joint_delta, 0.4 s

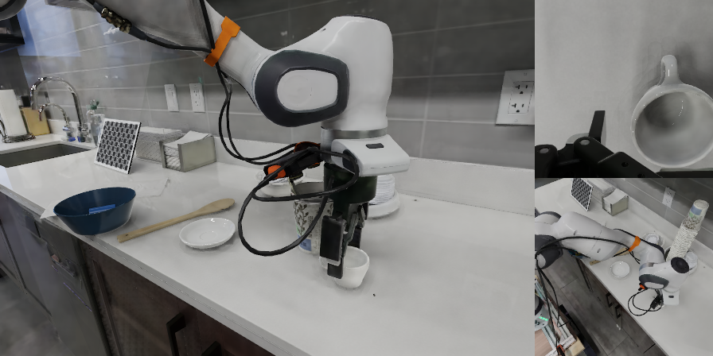R joints -16 35 -26 -95 17 126 39, 535 -411 44, -1 1 -100, 100 8 -1, 88. Camera 143 -568 332, 75 58 -33, 60 -80 -5

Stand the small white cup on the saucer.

R494511506507507516496496
